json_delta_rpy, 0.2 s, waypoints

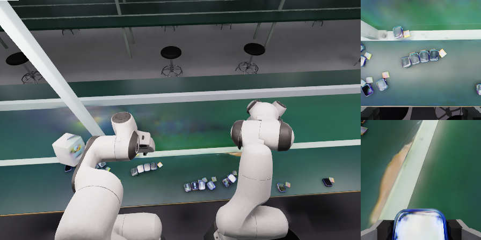R 543 -491 84, -12 34 -93, 95 31 -1, 50. L 329 233 314, 0 2 -100, -1 -100 -2, 78. Camera -113 35 1107, 63 -3 -78, -6 -100 -1

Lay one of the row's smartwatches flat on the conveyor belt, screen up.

{"right": {"position": {"x": 33.3, "y": -11.9, "z": -28.7}, "rotation": {"roll": 1.1, "pitch": 0.3, "yaw": -1.9}, "grip": 0.57}}
